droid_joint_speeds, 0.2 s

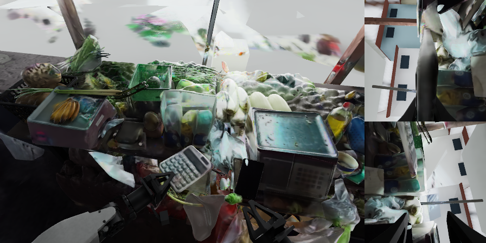R joints 30 -52 25 133 55 -5 -12, 343 -86 163, 76 65 1, 10 -13 99, 44. L joints -24 56 -21 -123 -55 -1 -16, 410 150 133, 74 -67 0, 0 0 -100, 16. Torso joints -88. Base. Head 10 47. Camera 145 70 685, 68 11 -73, 17 -98 1

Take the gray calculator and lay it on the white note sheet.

[-0.34, 0.16, 0.30, -0.11, 0.34, 0.04, 0.22, 0.51, 0.14, -0.03, -0.12, -0.04, -0.05, -0.14, 0.09, 0.99, 0.000, 0.000, 0.000, 0.00, 0.00, 0.00]
